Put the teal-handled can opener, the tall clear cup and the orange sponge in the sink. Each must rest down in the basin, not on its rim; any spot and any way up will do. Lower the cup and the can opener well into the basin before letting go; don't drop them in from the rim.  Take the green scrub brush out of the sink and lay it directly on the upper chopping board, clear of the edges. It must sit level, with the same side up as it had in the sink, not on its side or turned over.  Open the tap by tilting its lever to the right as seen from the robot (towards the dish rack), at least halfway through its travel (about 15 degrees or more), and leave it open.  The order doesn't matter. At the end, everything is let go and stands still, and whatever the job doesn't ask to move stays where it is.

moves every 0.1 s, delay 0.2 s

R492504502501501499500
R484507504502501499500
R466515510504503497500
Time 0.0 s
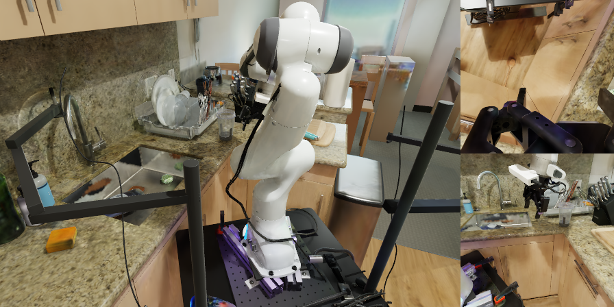C529 R525627522475596486404473491088e541522418

R450522515506505495500
R432531519508507494500
R421537521509508493500
R417540522510509493500
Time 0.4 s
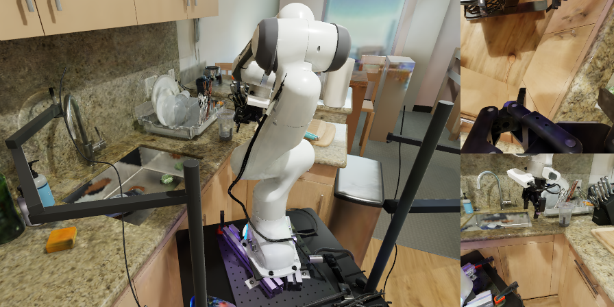C529 R516630524478597490403477492088e540522420

R416541523510510493500
R417541524510510493500
R417542525510510493500
R419543528510510493500
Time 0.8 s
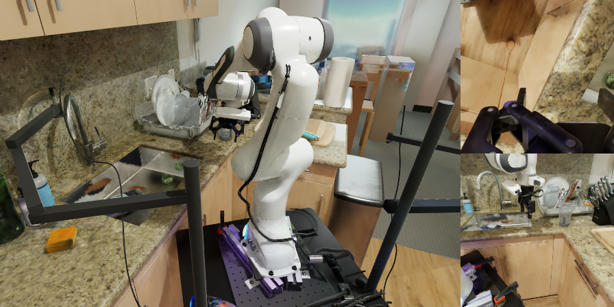C529 R491641529485599501401485497088e534521428

R417543530510510493500
R417546532510510494500
R416549532510510494500
R417555532509510495500
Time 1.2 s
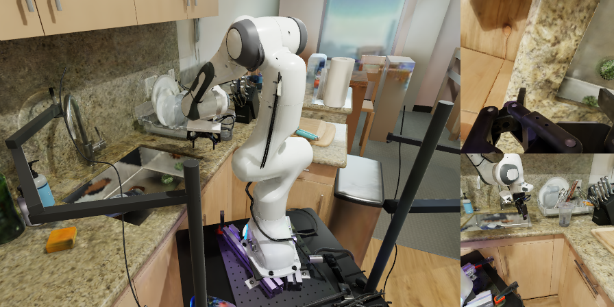C529 R465654535496599515400495506088e521524446

R418560531510510496500
R422566532510510497500
R427570533511510497500
R434570533510508498500
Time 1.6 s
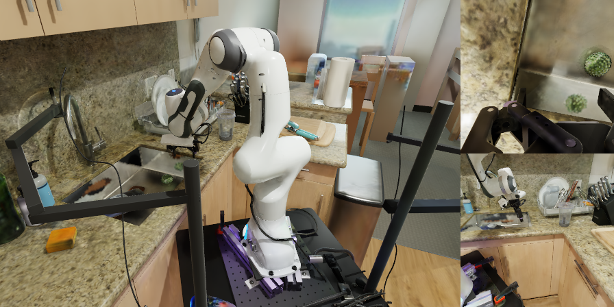C529 R442670539503597524401499514088e507533463

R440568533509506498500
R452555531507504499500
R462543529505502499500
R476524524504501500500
